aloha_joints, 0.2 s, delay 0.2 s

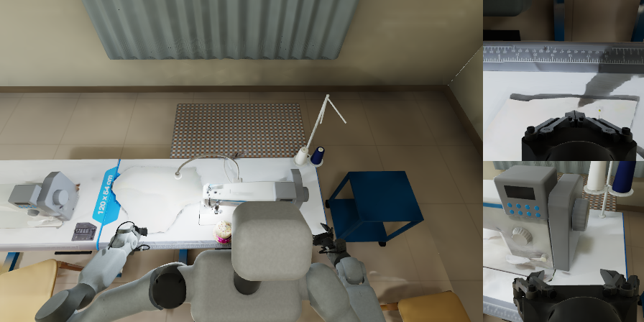R joints 43 -61 -107 137 40 -21 -17, 286 -334 177, 76 21 -62, 26 -96 -1, 89. L joints 118 -18 -49 -104 104 -26 9, 338 500 22, 45 1 -89, -3 100 -1, 2. Camera -116 31 1414, 53 -3 -85, -2 -100 2
[2.052, -0.307, -0.855, -1.808, 1.811, -0.452, 0.160, 0.02, 0.746, -1.069, -1.876, 2.398, 0.702, -0.361, -0.291, 1.00]

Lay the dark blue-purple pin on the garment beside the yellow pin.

[2.057, -0.313, -0.878, -1.813, 1.791, -0.475, 0.169, 0.16, 0.746, -1.069, -1.876, 2.398, 0.702, -0.361, -0.291, 1.00]
